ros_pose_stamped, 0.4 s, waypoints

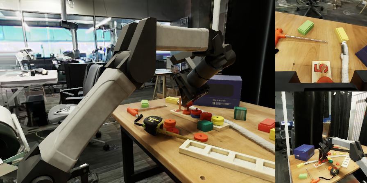R 516 103 56, 18 77 -61, 98 -7 19, 32. Camera 14 -326 234, 54 82 -20, 83 -55 -2
pose: {position: {x: 0.5157, y: 0.1031, z: 0.0563}, orientation: {x: -0.628, y: -0.641, z: -0.377, w: 0.231}}
gripper: {position: 0.0324}

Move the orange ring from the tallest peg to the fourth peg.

pose: {position: {x: 0.5173, y: 0.1014, z: 0.0503}, orientation: {x: -0.689, y: -0.578, z: -0.358, w: 0.251}}
gripper: {position: 0.0183}
